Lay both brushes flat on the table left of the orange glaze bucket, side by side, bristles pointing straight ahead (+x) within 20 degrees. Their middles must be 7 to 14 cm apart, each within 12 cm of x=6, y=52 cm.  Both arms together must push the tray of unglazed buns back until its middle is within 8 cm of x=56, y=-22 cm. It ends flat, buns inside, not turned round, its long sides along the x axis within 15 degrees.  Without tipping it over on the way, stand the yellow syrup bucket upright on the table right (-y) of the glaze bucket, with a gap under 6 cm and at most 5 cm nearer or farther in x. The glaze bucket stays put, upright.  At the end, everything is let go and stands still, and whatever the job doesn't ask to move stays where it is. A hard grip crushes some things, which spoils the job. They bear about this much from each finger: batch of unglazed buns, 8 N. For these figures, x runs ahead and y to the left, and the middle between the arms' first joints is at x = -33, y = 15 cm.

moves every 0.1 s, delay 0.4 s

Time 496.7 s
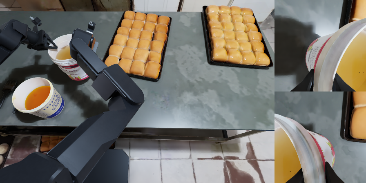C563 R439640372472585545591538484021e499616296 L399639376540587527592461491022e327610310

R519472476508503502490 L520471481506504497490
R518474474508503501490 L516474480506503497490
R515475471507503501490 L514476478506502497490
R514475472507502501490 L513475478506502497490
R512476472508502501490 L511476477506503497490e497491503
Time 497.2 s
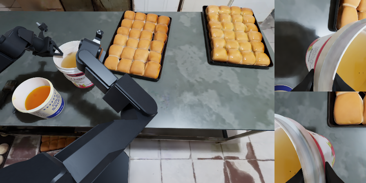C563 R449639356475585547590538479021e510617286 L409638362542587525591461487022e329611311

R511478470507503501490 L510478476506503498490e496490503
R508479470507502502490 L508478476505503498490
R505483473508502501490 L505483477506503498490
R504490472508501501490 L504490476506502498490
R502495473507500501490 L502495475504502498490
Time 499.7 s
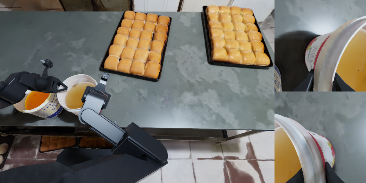C563 R454654319478582553589539476021e517638254 L414653327546585526588459477022e326629299

R498498501 L496498506
L497497506
L497498505
L497498505
L498498504
L498499503
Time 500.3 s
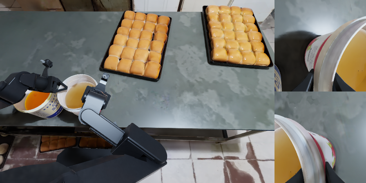C563 R454654319478581554588540475022e516638254 L414653328546585526588459477023e326629299

L498500502
L498500502
R500499500500500500524 L498499502500500500522
R500498500500500500524 L498499502500500500522
R500497500500499500522 L498497502501500500520
R502499500499499499505 L503500495
R505481500499495499500 L504481495500508501500
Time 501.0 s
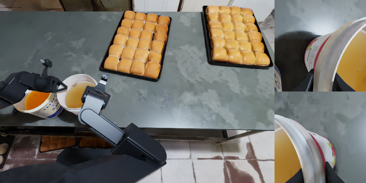C563 R453654319478581555588541475031e516638255 L413653329546584527588458479032e325629299

R507463501499491498500 L502462496500512501500
R522447506502488497500 L493445507503516500500
R532446507502485497500 L486443510502518499500
R530469506502495497500 L487467508502510500500
R519490505501502497500 L496489503502503501500
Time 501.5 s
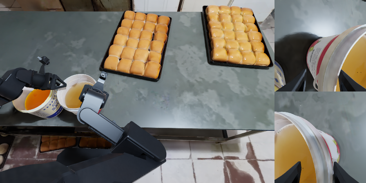C563 R452646319472581552588543480044e518635256 L411647331546585525588459477043e323625301

R505503500 L506505493499503501500
R503504499 L507508491498503501500
R503504499 L507508491498503501500
R503504499 L507508491498504501500
R503503500 L507506493499503501500
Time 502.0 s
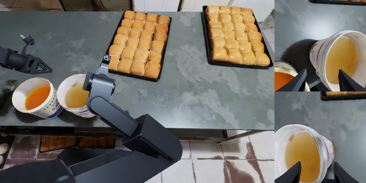C563 R460631321467580551591542493044e526624257 L406630336550584521584459464043e316612305

R503502501 L505503495
R502502500 L503501497
R502502500
R502501500
R502500501
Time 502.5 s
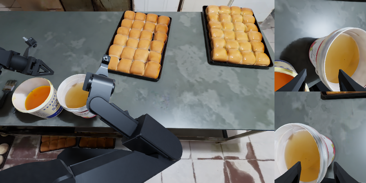C563 R459632321467580550591541493044e526624257 L407632334550585519583459463043e317613305

R502500501
hold
hold
hold
hold
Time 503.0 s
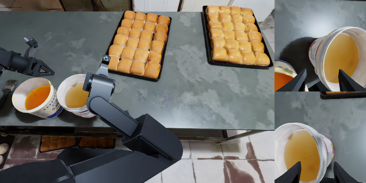C563 R460632321468580550591541493044e527624257 L407632334550585519583460463043e317613305

hold
hold
hold
hold
hold
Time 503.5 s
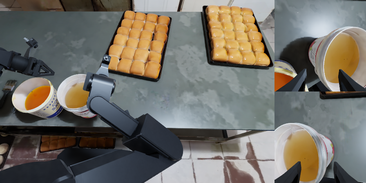C563 R460632321468581550591541493044e527624257 L407632334550585519583460463043e317613305

hold
hold
hold
hold
hold
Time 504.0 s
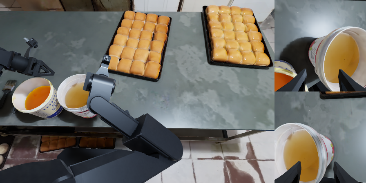C563 R460632321468581550591541493044e527624257 L407632334550585519583460463043e317613305

done
